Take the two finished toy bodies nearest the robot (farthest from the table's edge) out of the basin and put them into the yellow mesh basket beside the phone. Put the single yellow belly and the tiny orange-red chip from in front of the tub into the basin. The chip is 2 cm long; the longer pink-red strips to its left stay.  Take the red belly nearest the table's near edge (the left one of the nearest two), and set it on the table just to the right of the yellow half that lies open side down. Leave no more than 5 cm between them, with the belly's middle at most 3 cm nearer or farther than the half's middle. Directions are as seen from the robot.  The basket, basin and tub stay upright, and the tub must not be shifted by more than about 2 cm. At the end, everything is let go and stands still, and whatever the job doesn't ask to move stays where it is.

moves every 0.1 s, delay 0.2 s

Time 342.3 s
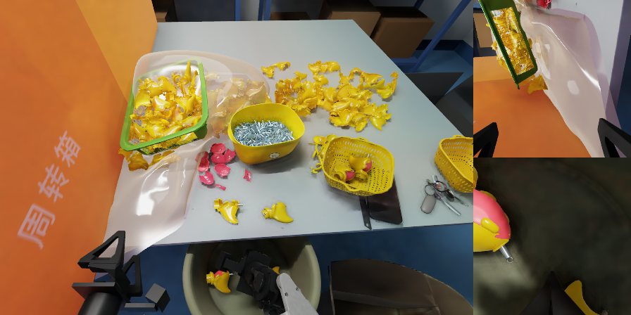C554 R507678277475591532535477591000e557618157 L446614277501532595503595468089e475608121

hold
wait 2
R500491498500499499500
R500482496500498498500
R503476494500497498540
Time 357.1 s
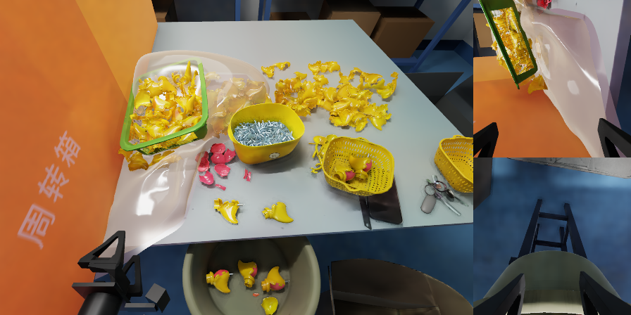C554 R521649221498599512402500483047e628587199 L446614277501532595503595468089e475608121

R500502503
R499500501
hold
hold
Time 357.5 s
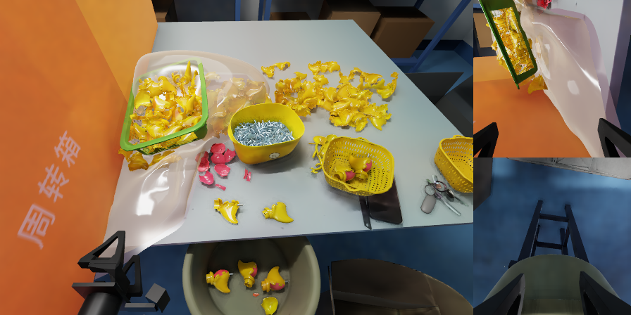C554 R521651222498599512401500483047e628586200 L446614277501532595503595468089e475608121

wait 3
R498502507
R497504513
R498504513
R498502511
R498501508
R498500508
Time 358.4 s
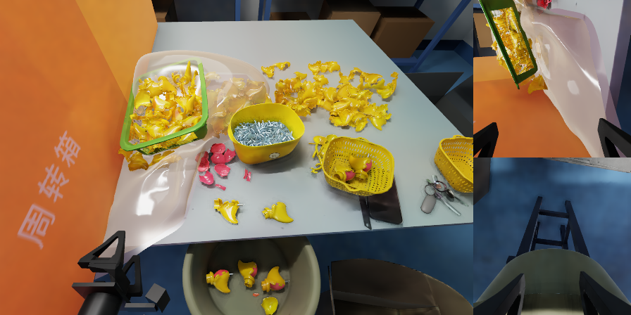C554 R520652226498599513401500483047e627586201 L446614277501532595503595468089e475608121

R498499508
R499500510
R500500507
R500500507
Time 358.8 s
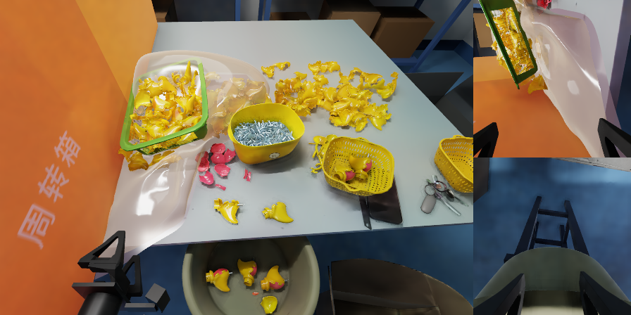C554 R519652228498599512401500483047e626586203 L446614277501532595503595468089e475608121

R499500507
R499500507e499496508
R499500508e500495509
R499500510
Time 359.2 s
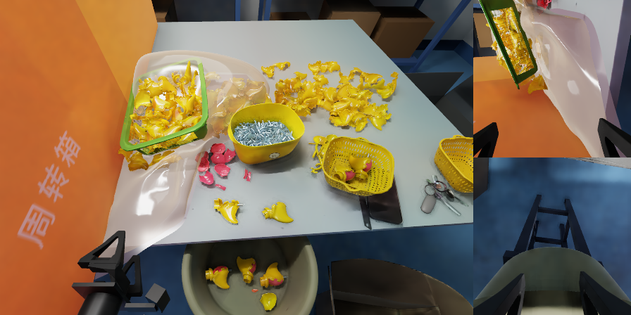C554 R519652231498599512401500483047e625586204 L446614277501532595503595468089e475608121

R500500508
R500500504
hold
hold
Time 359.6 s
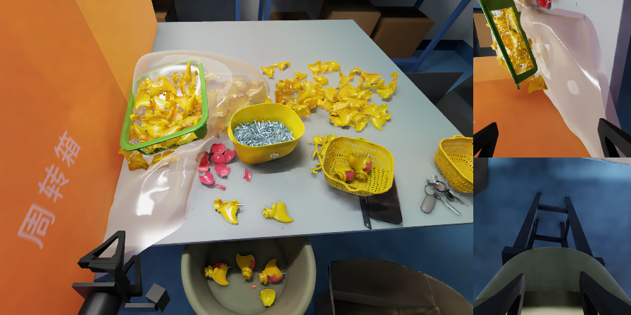C554 R518652233498599513401500483047e625585206 L446614277501532595503595468089e475608121

hold
R501490497500504502500
R502480492500508504500
R503478491500508504495
R505485489499507502495
R503480493499510503495
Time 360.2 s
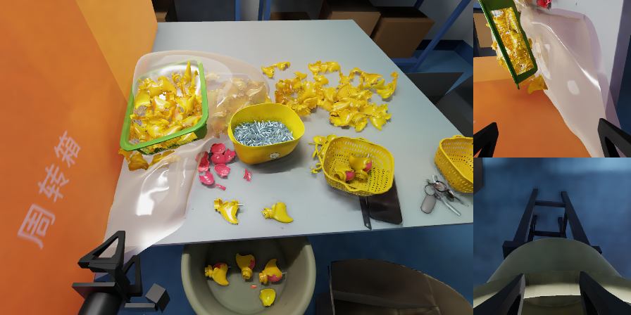C554 R517646234495599515401496490046e626584206 L446614277501532595503595468089e475608121

R502469499499513505495
R498461511500515507495
R496461519500517507495
R492471526500516506495
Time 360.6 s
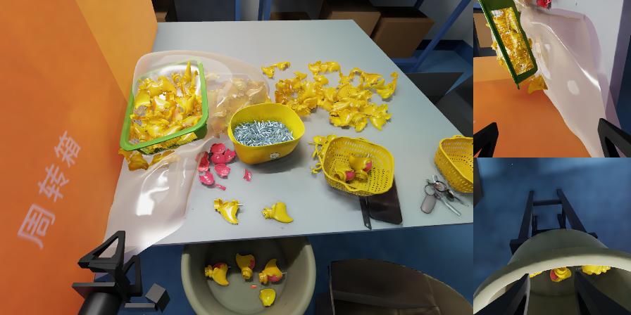C554 R518636233491598515401490505038e628583204 L446614277501532595503595468089e475608121

R490481529500514505495e492496517
R489488525499511505495e492496518
R489491529500511505495
R488494533500513505495
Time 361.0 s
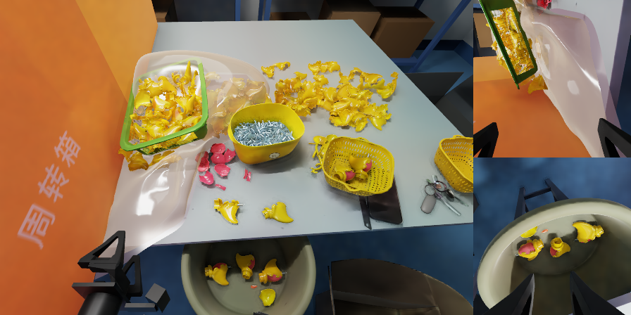C554 R514626243486598517405482527030e627582208 L446614277501532595503595468089e475608121

R487497529500512505495
R486497528500512506500
R487498530499513506500
R487499528499511505500e486502512
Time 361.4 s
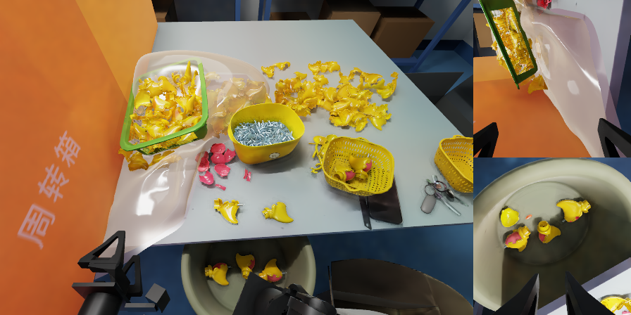C554 R510623256482596520413475542022e622583213 L446614277501532595503595468089e475608121

R487500528499511505500e485502513
R486498531500513505500
R487497531500512505500
R486498529500511505500
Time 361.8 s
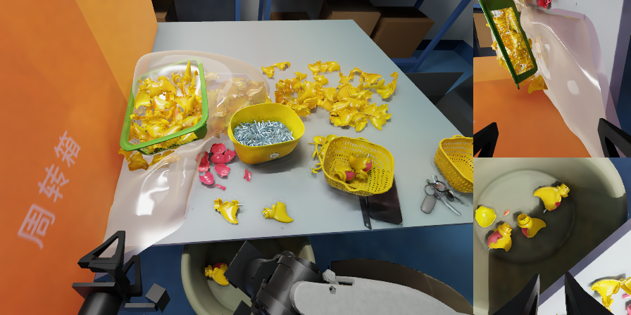C554 R505623268479595523424469557022e617585217 L446614277501532595503595468089e475608121

R486498530499512506500
R487498529499512505500
R486498529500512505500
R485498531500513506500
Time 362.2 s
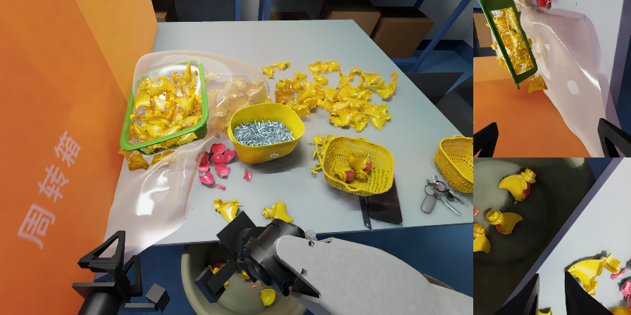C554 R500621281477593527437464569022e610587220 L446614277501532595503595468089e475608121

R486499528500511506500
R486499528499511505500
R486500529499513505500
R485499528499512506500
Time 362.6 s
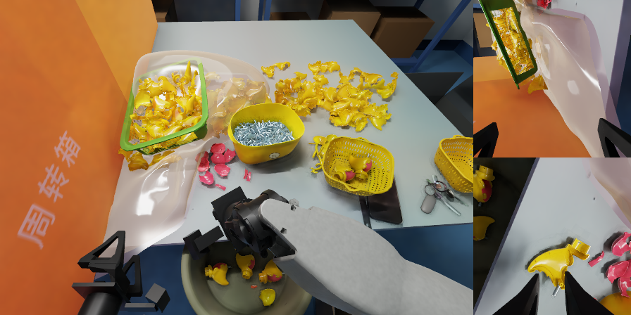C554 R495620294475591532453459578022e601590223 L446614277501532595503595468089e475608121

R485498526500510506500
R488500522499509504500
R489501519499508503500
R491500516500507503500e479507500
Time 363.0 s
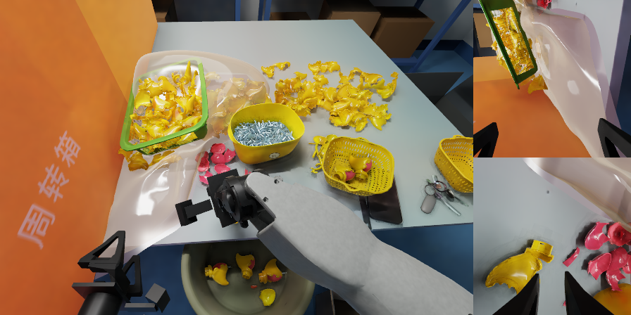C554 R490620305474590536469457585022e593592225 L446614277501532595503595468089e475608121

R493499512500505503500e482508497
R494503507499504502500
R494510501498503501500
R495510502499503501500
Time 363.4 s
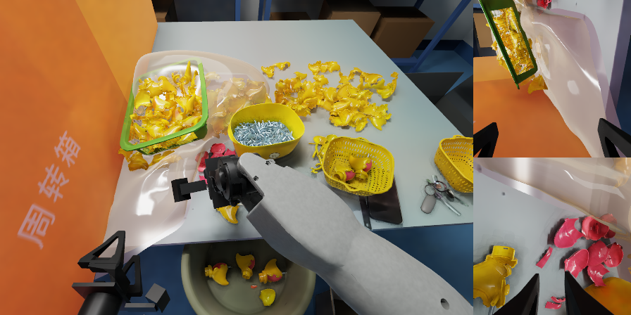C554 R488617313474588540479455587022e586593227 L446614277501532595503595468089e475608121

R496507503499503502500
R496507503499503502500e487509492
R496506504499503501500e485510492
R495507499
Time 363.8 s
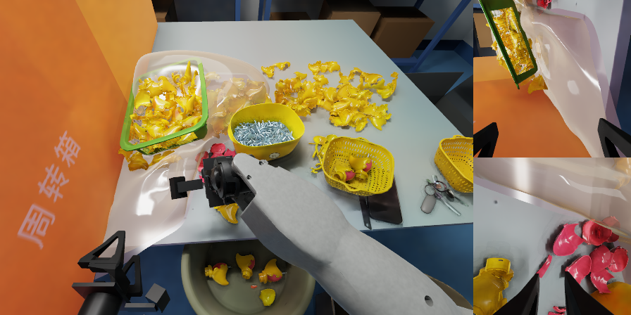C554 R486619316474588540483455588022e582594226 L446614277501532595503595468089e475608121

R494506495
R498504496
R500503497
R500504497
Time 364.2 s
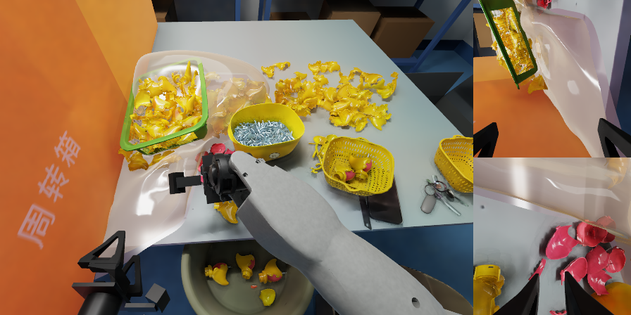C554 R485620317474587541486455588022e579596225 L446614277501532595503595468089e475608121

R500504497
R500503497
R500502498
hold
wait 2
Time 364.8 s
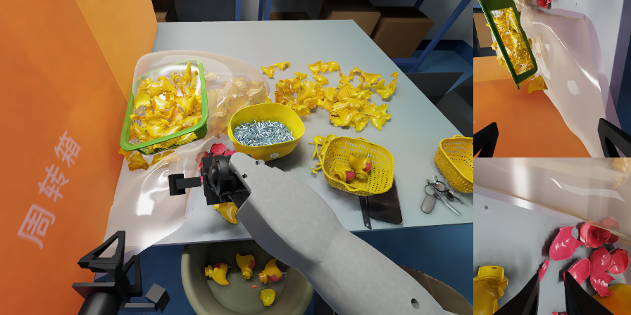C554 R485621316474588540486455588022e578597224 L446614277501532595503595468089e475608121

R497509502500499501500
R494517505500498501500
R495517504
R494512503
R494509504501499500500
R493508504
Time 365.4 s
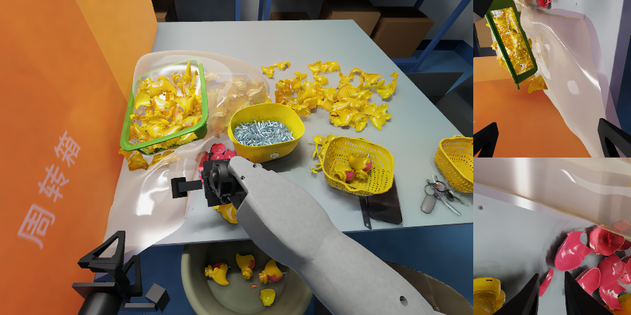C554 R484627318474588539484456588022e577598223 L446614277501532595503595468089e475608121

R496507503e491504497
R497505503e491504497
R496506503
R496506503
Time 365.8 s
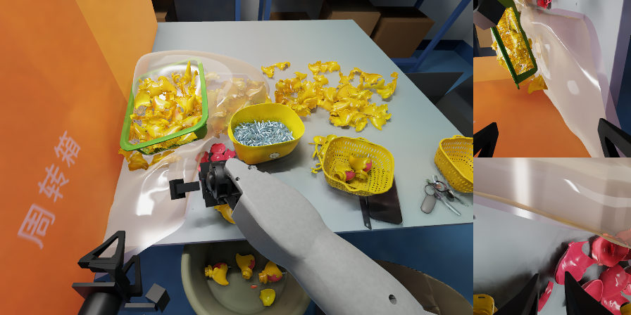C554 R482629319473588539483455588022e575598223 L446614277501532595503595468089e475608121

R497505503
R497505503
R498503502500500501495
R498501501500500501495
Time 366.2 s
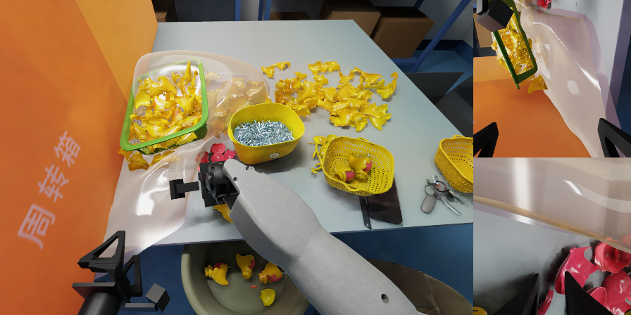C554 R482632320473588539483455588022e573599222 L446614277501532595503595468089e475608121

R499501501500500500492
R499500501500500500493
R499499501500500500494
R499499501500500500495
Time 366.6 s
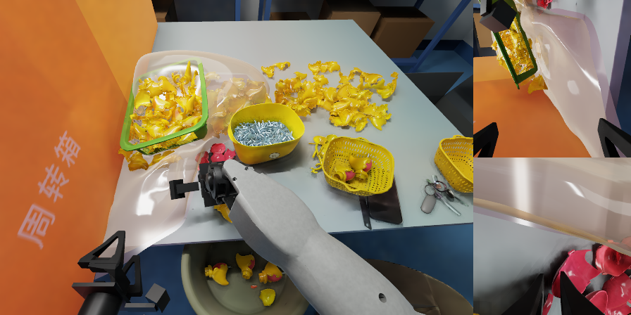C554 R481633320473588539483455588012e572599222 L446614277501532595503595468089e475608121

R499499501500500500495
R500499500500500500495
R500500500500500500495
R501501500500500500495
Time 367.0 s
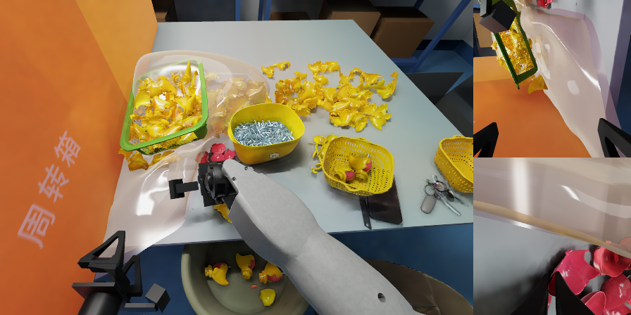C554 R481632321473588540483455588006e572599222 L446614277501532595503595468089e475608121

R501500500500500500506
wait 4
R501494499
R502487497
R504477495
R506467495
R504475499
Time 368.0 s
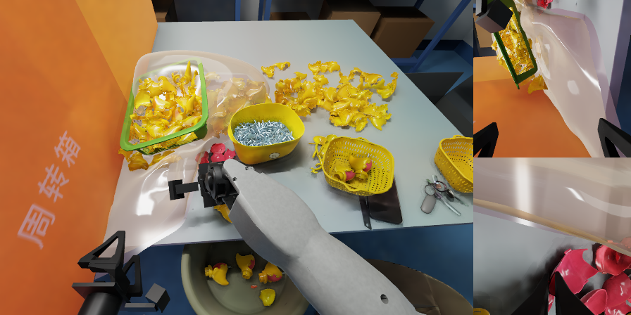C554 R481631319473588538483456588006e573599222 L446614277501532595503595468089e475608121

R502487503
R502499502
R502500502
R502500501
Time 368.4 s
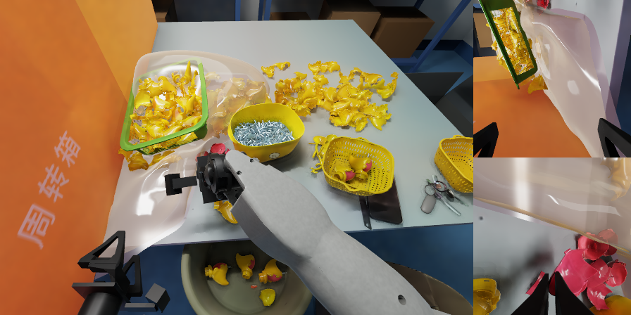C554 R482622318472588539482455588006e575597224 L446614277501532595503595468089e475608121

hold
hold
hold
hold
hold
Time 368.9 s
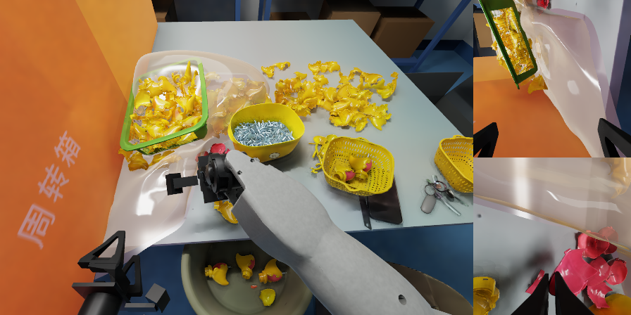C554 R482622318472588539483455588006e576597224 L446614277501532595503595468089e475608121

R508494498
R516488495
R528489491
R535493490
R537499488
R536502486
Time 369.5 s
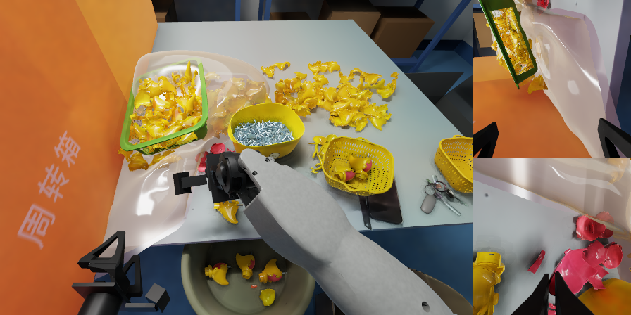C554 R489618317472587540483454587005e582597223 L446614277501532595503595468089e475608121

R535502486e526505480
R536502486e526504478
R522503490
R523504490
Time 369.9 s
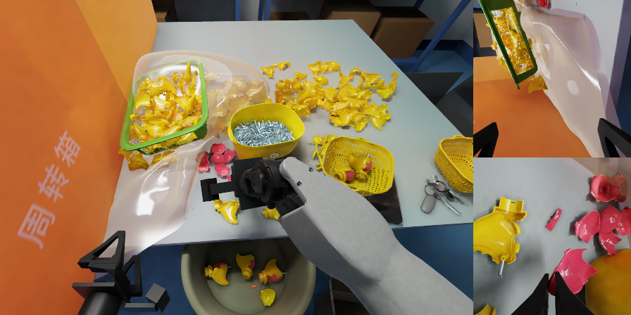C554 R504617313473587540484455588005e593598217 L446614277501532595503595468089e475608121

R526500488
R536500486
R527503491
R524503491
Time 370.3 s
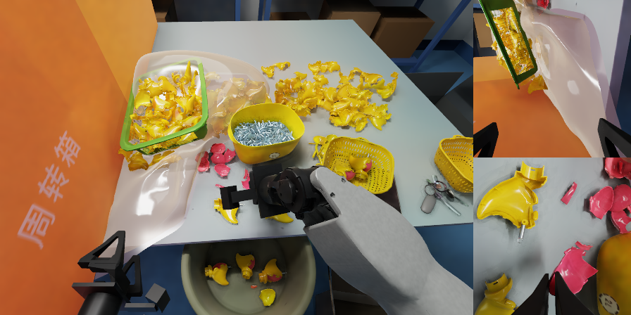C554 R513617308472587540483455588005e601598211 L446614277501532595503595468089e475608121

R525501488
R534500486
R527502492
R524503491
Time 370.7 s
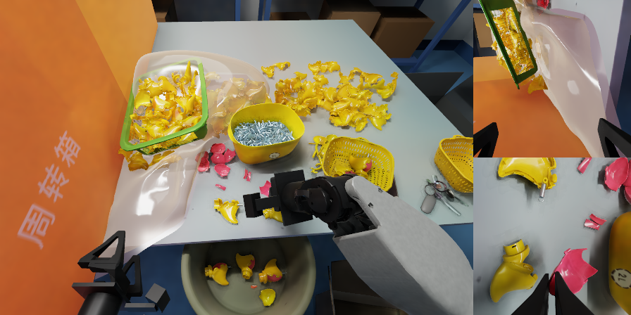C554 R524618305472588539483455588005e609597205 L446614277501532595503595468089e475608121

R525502489
R535503486
R526503491
R523509490
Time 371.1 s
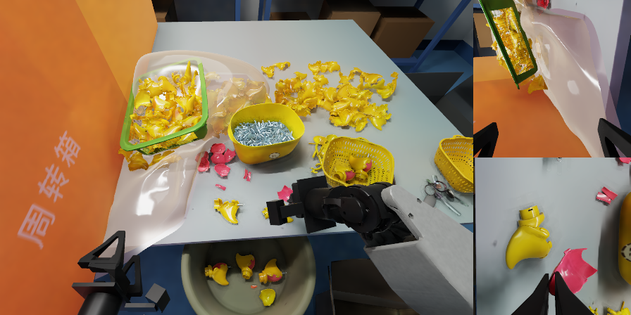C554 R535618302472588540483455588005e617595199 L446614277501532595503595468089e475608121

R521512489
R525513488
R519510492
R508512496
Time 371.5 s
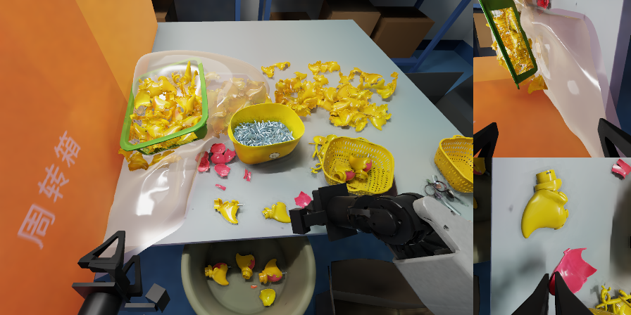C554 R545620298472588540483455588005e624593192 L446614277501532595503595468089e475608121

R502514498
R501515497
R501513498
R500509499
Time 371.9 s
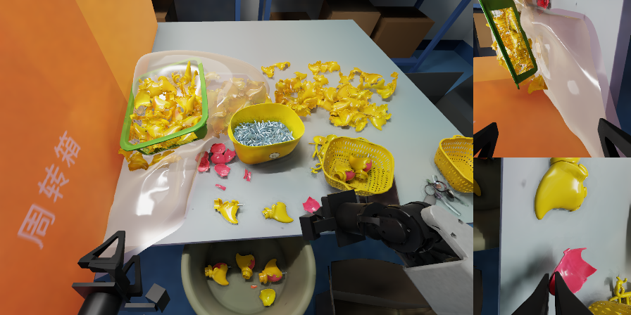C554 R550625297473588540483455588005e627592188 L446614277501532595503595468089e475608121

R498507500
R497508500
R496508501
R495509500
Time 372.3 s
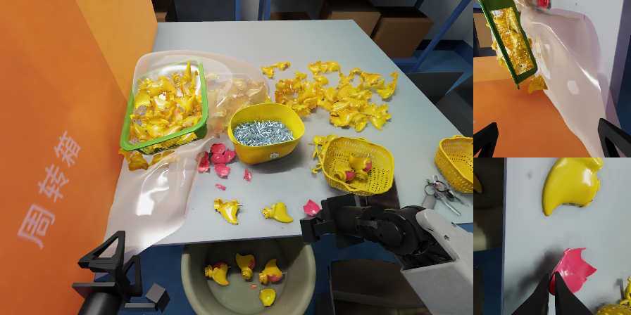C554 R551628297474588540483455588005e627592187 L446614277501532595503595468089e475608121

R495506500
R497503500500500501518
R497501500500500501518
R498501500500499500511
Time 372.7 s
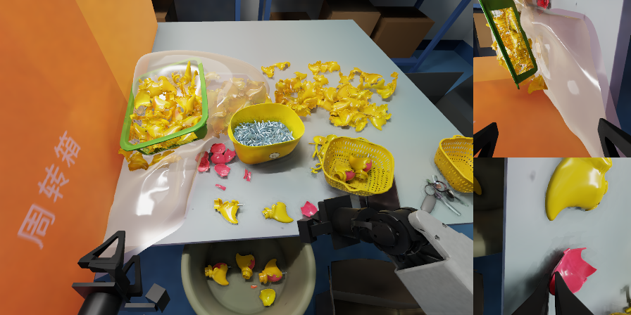C554 R550631297473588539483456588008e626593187 L446614277501532595503595468089e475608121

R498500500
R498499500
R498500500
hold
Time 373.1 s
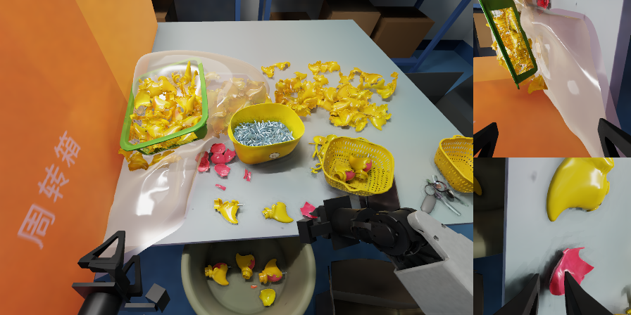C554 R550631297473588539483456588021e626593187 L446614277501532595503595468089e475608121

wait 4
R503491496
R506482492
R510475488500501500540
R514473486500501500540
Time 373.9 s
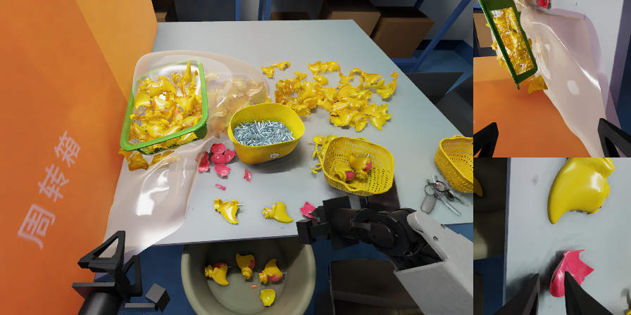C554 R550630297472588539483455588021e627593186 L446614277501532595503595468089e475608121

R518474480499500500537
R521473477499500500517
R525474475499501499507
R525475475
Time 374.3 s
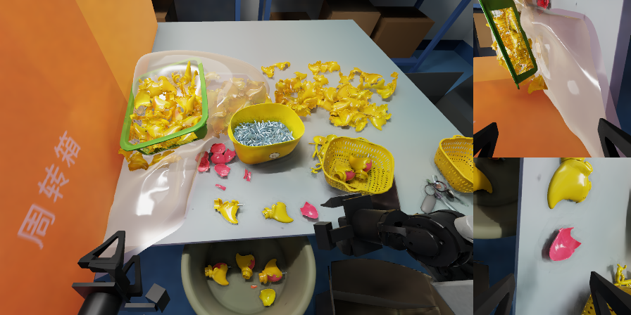C554 R555618292472587540483455588068e633588183 L446614277501532595503595468089e475608121

R519482478
R514488483
R507495490
R503501495
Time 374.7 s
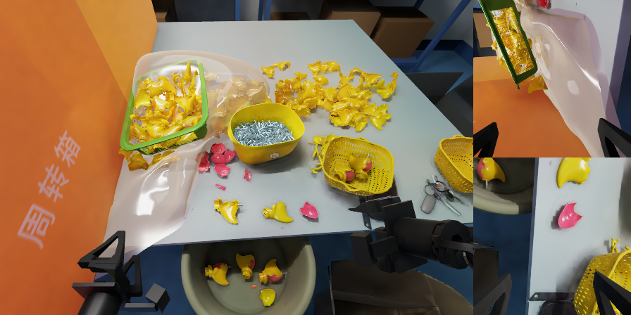C554 R563608284473587540484454588071e642580177 L446614277501532595503595468089e475608121

R501501498
hold
hold
hold
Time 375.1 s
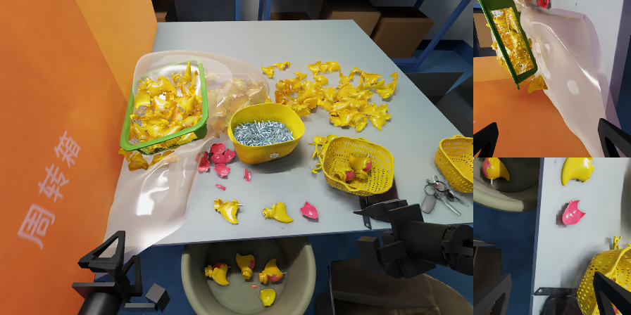C554 R564607283473588540483455588071e644579176 L446614277501532595503595468089e475608121

hold
hold
hold
hold
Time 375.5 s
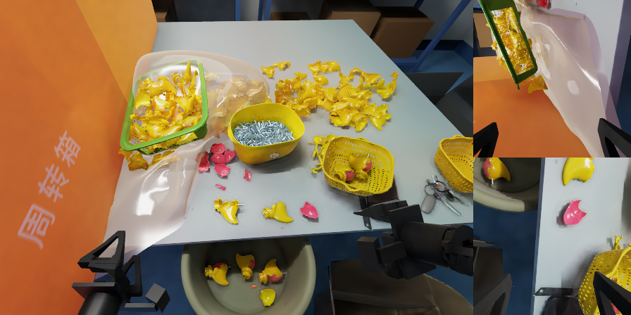C554 R564608282473588539484455588071e644579176 L446614277501532595503595468089e475608121

hold
hold
hold
hold
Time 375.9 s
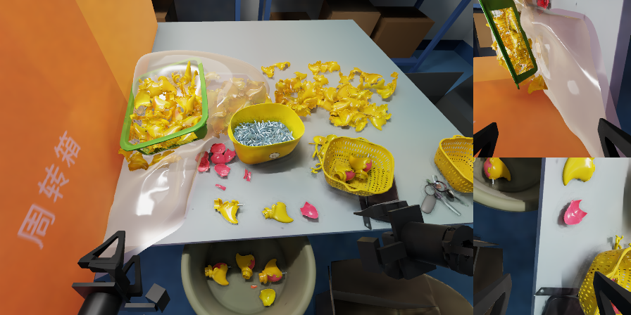C554 R564608282473588539484456588071e644578176 L446614277501532595503595468089e475608121

hold
hold
hold
hold
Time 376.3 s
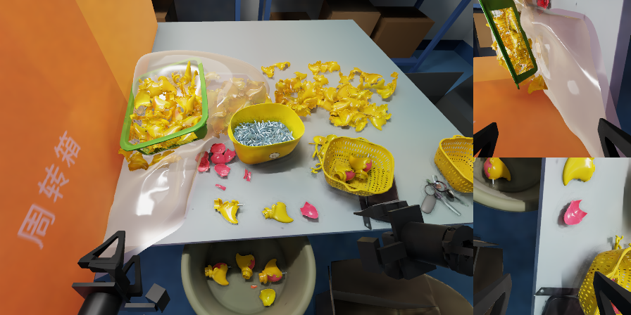C554 R564608282473588539484456588071e644578176 L446614277501532595503595468089e475608121

done
